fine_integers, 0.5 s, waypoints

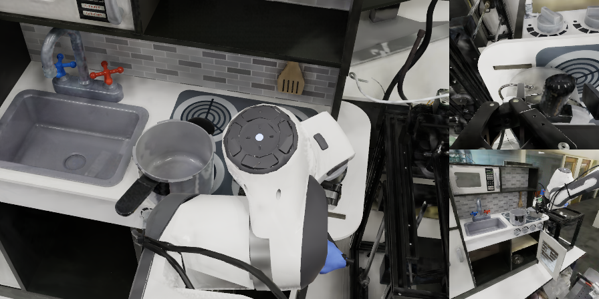R 593 -82 66, 46 -15 -88, 25 97 -3, 65. Camera 65 -27 776, 65 5 -76, 8 -100 0
59253,-8160,6636,3208,26229,-1257,6538

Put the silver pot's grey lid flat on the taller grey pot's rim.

59026,-7948,6823,3179,26226,-1244,6462
